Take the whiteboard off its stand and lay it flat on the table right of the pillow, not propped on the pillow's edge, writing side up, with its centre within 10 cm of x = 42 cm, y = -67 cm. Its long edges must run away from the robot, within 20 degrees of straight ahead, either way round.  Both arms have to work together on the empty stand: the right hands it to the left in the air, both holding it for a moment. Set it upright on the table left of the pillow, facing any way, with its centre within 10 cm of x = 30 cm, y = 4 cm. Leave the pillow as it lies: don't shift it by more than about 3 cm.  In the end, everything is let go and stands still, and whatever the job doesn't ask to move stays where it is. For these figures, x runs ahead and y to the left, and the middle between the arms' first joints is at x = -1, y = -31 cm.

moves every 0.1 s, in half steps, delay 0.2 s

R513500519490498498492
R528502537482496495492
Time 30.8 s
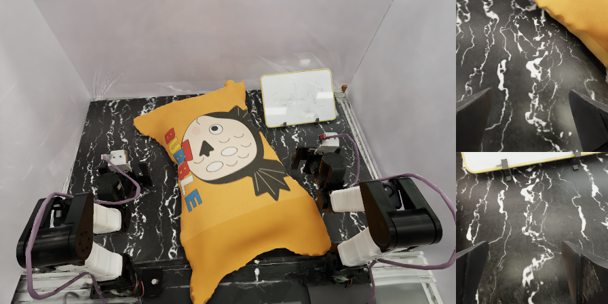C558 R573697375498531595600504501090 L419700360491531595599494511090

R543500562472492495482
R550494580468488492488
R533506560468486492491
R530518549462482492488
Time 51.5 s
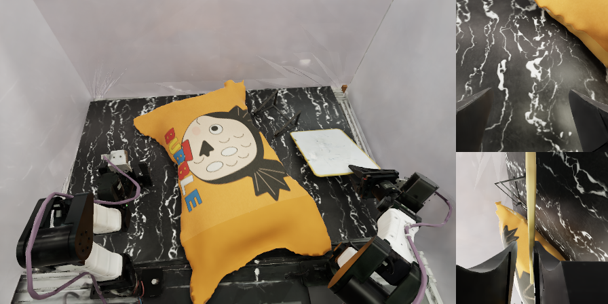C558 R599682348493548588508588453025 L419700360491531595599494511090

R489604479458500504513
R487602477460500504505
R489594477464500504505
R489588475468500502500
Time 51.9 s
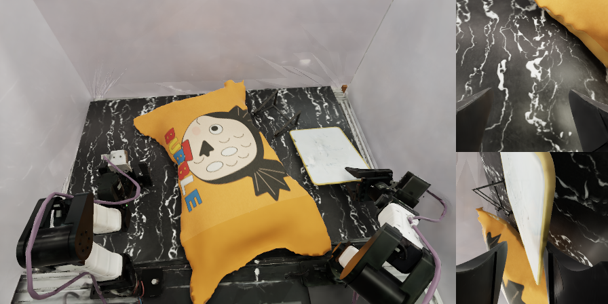C558 R600692347494559581509581442045 L419700360491531595599494511090

R490572467472500503500
R490560459476500501500
R488542447480500501500
R487534435480500505500
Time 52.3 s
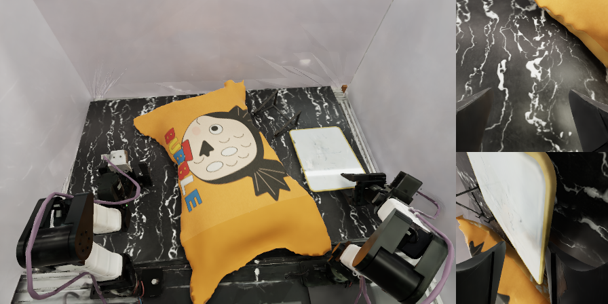C558 R600700346494568573510573433048 L419700360491531595599494511090

R485506437484494501500
R483482445490488500500
R472458467496478494500
R469438486502470490500
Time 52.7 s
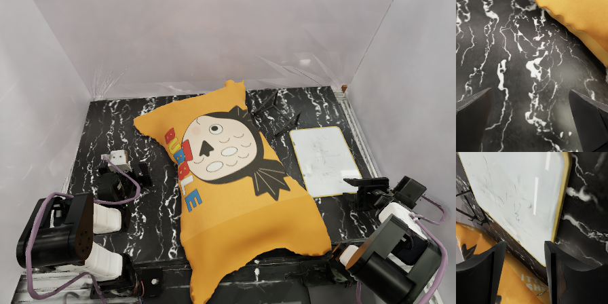C558 R602701341498570571513571431048 L419700360491531595599494511090

R465448514507464484500
R461468530509460482500
R454492544509458482500
R461498554511458478500
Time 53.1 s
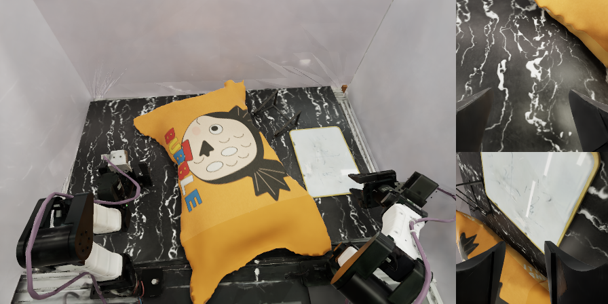C558 R602690341499566575529572437048 L419700360491531595599494511090

R473490565517460473500
R479484571524460467500
R482480575526462465495
R484482575526462465495
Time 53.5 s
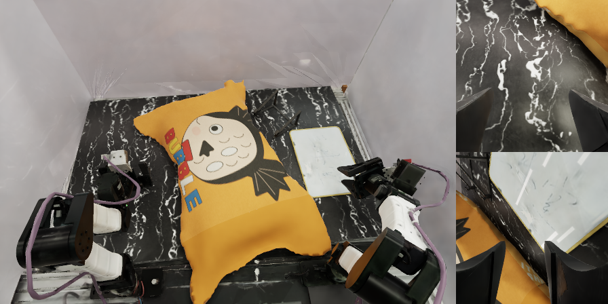C558 R596689349490562578548572450048 L419700360491531595599494511090

R484482577526462463494
R486482577526462463500
R482484575526462463500
R482484575526462463500
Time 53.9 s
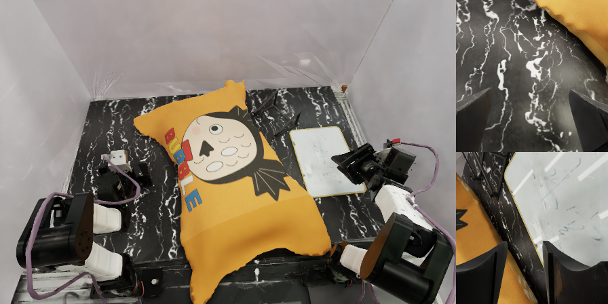C558 R594687360484554583567567469043 L419700360491531595599494511090

R480494577526460463500
R478502577526458463500
R476514579526458463500
R474520579526458463500
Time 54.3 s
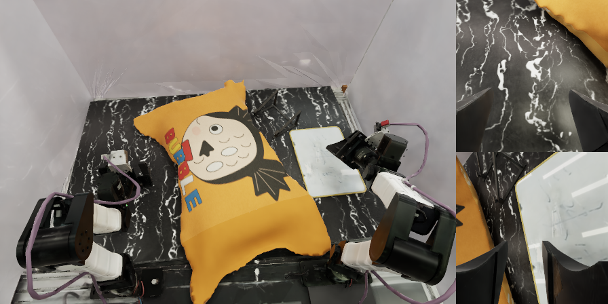C558 R592685372478547586582557490042 L419700360491531595599494511090

R474520581528458463500
R474520583528458463500
R474520581530458463495
R472522579528456463495
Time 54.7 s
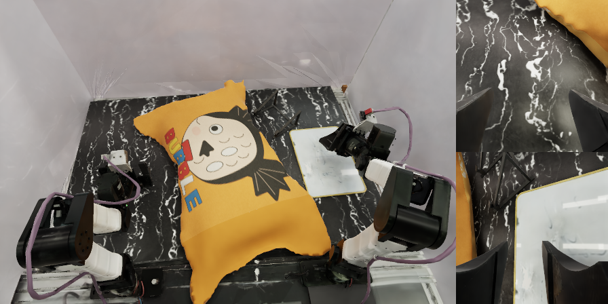C558 R589688384470541586590542512042 L419700360491531595599494511090

R472524577528456463500
R473524569524460465500
R476522551519466473500
R476522539513472477500
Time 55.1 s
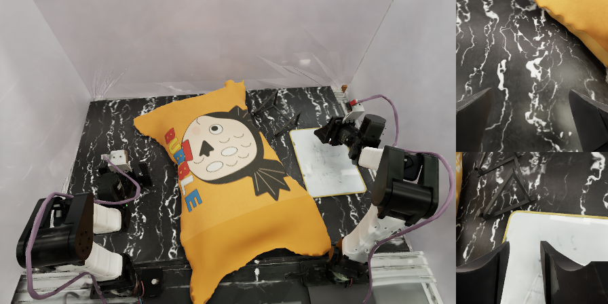C558 R587690398461536585592523533038 L419700360491531595599494511090

R477524531511474480500
R479526529507478484500
R479528523505480486500
R479530517502482490500
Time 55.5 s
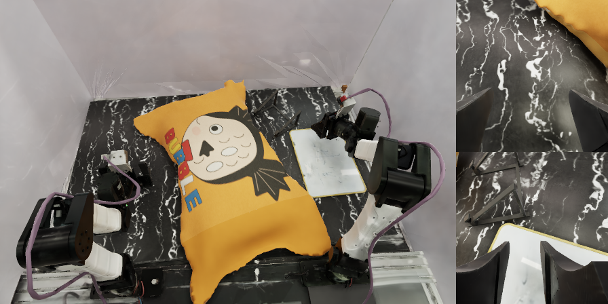C558 R585690405455532583589507545038 L419700360491531595599494511090

R482526509498484494500
R482528507498486494500
R482528507498486496500
R480532509496486496500
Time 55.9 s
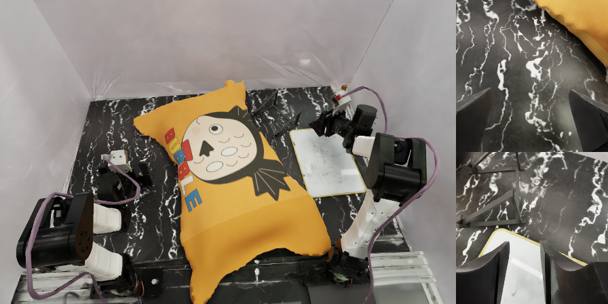C558 R585691409452531582586500551038 L419700360491531595599494511090

R480534507494486496500
R482530503494490498500
R482528495492492500500
R484530489490494502500
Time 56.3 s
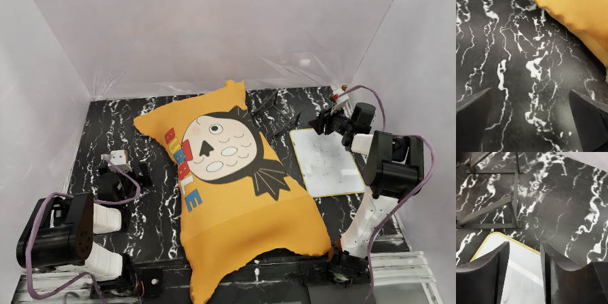C558 R584691412450530581584494554038 L419700360491531595599494511090

R484530489488494503500
R484530489488494503500
R484530489488494503500
R488524491490496504500
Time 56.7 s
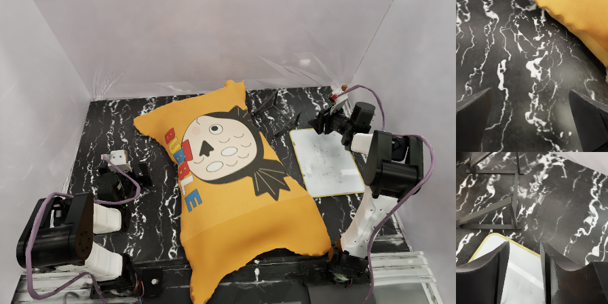C558 R584692412449531581583493555038 L419700360491531595599494511090

R494512496494498502500
hold
R502496502
R502496502
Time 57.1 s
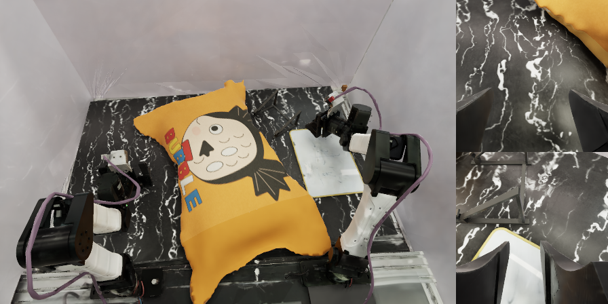C558 R582696411447534578582498557038 L419700360491531595599494511090

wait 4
R485512515
R471526531502502500500
R456540550
R447550560502506500500
R459540562502510500494
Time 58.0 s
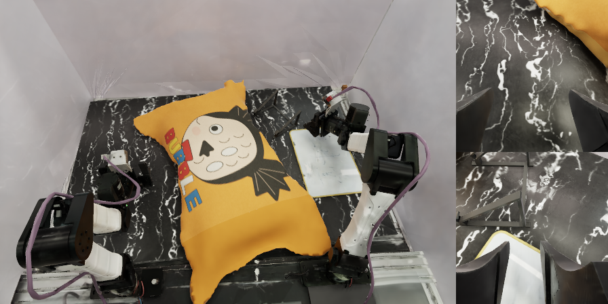C558 R579697412446534577581497559038 L419700360491531595599494511090

R471526563502514500494
R487510555504514500494
R496502548504514500500
R503500530504512502494
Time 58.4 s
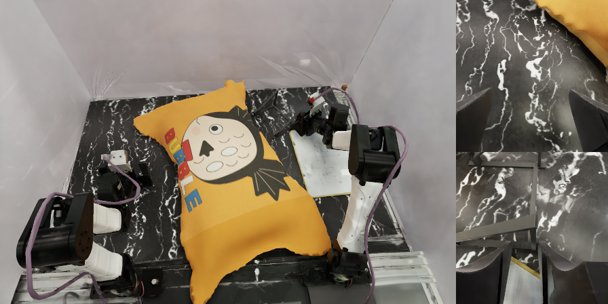C558 R570706420444535575580497560033 L419700360491531595599494511090

R507500520502510502494
R507500512502510502470
R507496512502508502473
R507496512502508502483
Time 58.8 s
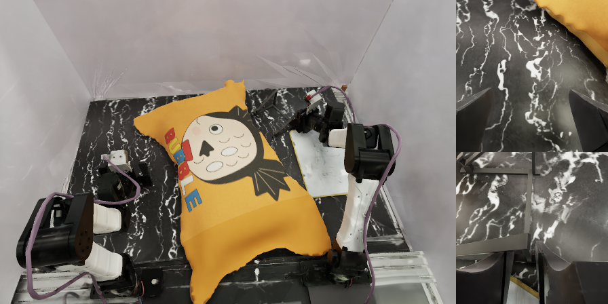C558 R569706423446534577581497559022 L419700360491531595599494511090

R508496510500508502500
R508470506502508502500
R508446500
R502418492502502500496
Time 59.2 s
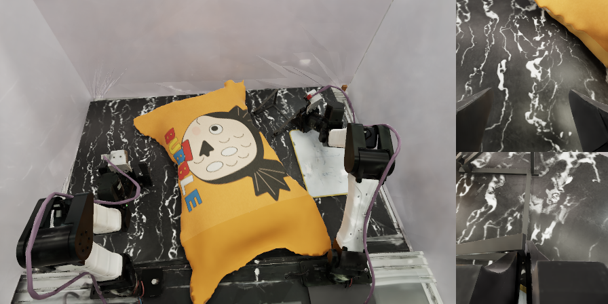C558 R569706424447534578582497557005 L419700360491531595599494511090

R499390484
R497378482504498500496
R485356469506492500496 L522478503496504502500
R474354457504488500496 L544456504492510504500
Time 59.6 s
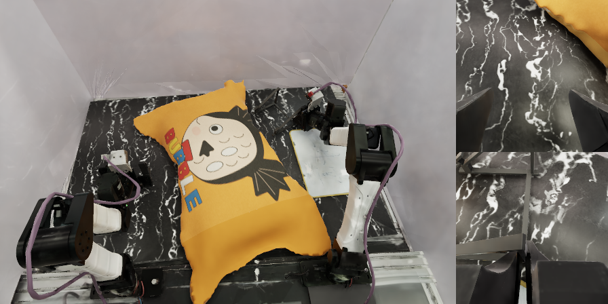C558 R570701423448535578583498556005 L419700360491531595599494511090

R461352440500482500496 L572424509488516503491
R451346432502478500496 L581400514484518505491
R443344425502474500496 L584412508474516507488
R442348423502472500496 L584436496462516508494
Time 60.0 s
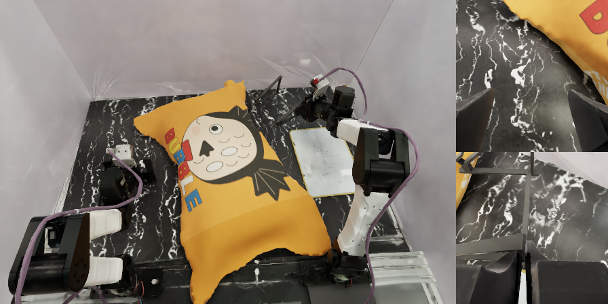C558 R568683419447534577582498557005 L427690362498529596600495503085

R440378423500472498496 L573466485457512510491
R438408423498472498496 L561478483457510510494
R436436423498472498496 L549478482463508510500
R428458420498472500496 L547466486468508508494
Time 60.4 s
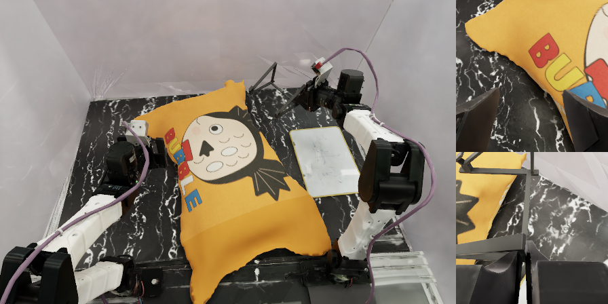C558 R560663412440533573576497564005 L443673366509535593600498491074

R424466420500470500496 L551458490472508509494
R418468418502470500496 L552458492474508507500
R416480414502468500496 L554460493474508507494
R416490412500468500496 L552458492474508507495
